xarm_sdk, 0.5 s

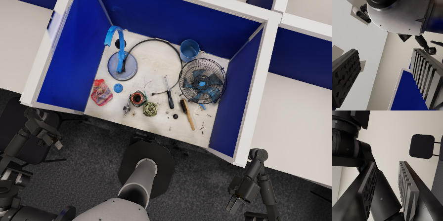R 182 -428 360, -93 34 17, -11 19 -98, 22. L 234 376 386, -30 -84 45, -28 -37 -88, 51. Camera 435 -57 1228, 9 2 -100, 28 -96 0
right.set_servo_cartesian([181.7, -427.6, 360.3, -80.4, -7.8, 68.7])
right.set_gripper_position(235)
left.set_servo_cartesian([234.5, 376.5, 386.5, -63.1, -7.2, 156.9])
left.set_gripper_position(537)

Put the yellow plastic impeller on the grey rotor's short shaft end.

right.set_servo_cartesian([184.1, -348.5, 338.2, -38.5, 20.0, 71.2])
right.set_gripper_position(230)
left.set_servo_cartesian([323.8, 285.4, 303.4, -51.2, -41.0, 186.4])
left.set_gripper_position(528)
